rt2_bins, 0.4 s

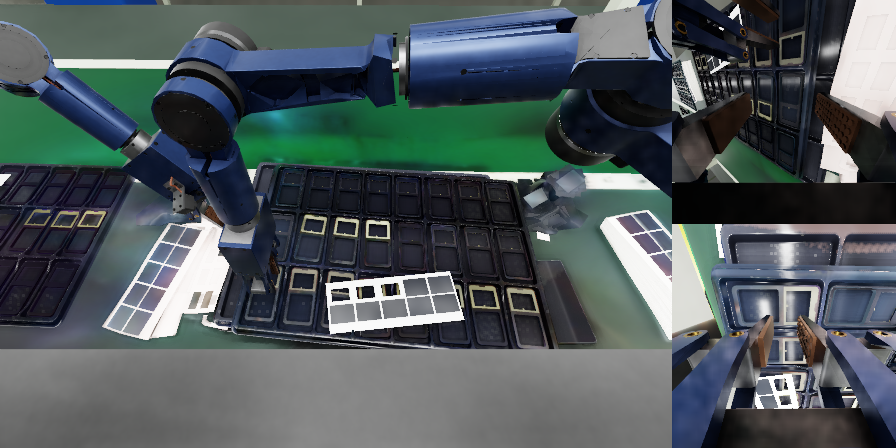R 239 116 73, 0 0 -100, 100 -8 0, 25. L 328 168 116, -11 -57 -81, 6 81 -58, 63. Base. Head 0 57. Camera 22 2 570, 55 1 -84, 0 -100 -1

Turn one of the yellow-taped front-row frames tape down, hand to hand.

0 127 134 125 128 128 128 166 127 131 129 121 131 128 34 128 128 128 128 128
